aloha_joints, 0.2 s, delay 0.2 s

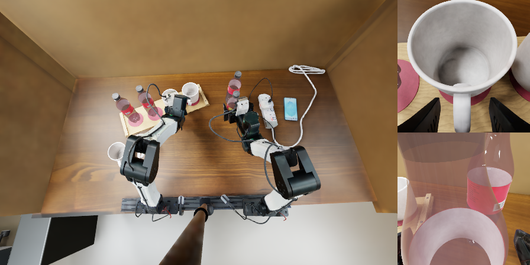R joints 16 105 43 48 0 0, 477 -115 145, 94 26 -23, 27 -96 1, 93. L joints -15 113 69 -6 -26 -25, 495 192 78, 68 27 -68, 35 -94 -1, 44. Camera 56 25 879, 34 4 -94, 1 -100 -4
[-0.268, 1.970, 1.208, -0.099, -0.456, -0.441, 0.47, 0.273, 1.830, 0.750, 0.845, 0.003, 0.001, 1.00]

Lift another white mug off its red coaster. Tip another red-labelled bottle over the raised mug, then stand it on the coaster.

[-0.268, 1.974, 1.211, -0.098, -0.451, -0.440, 0.47, 0.274, 1.831, 0.751, 0.846, 0.005, 0.003, 1.00]
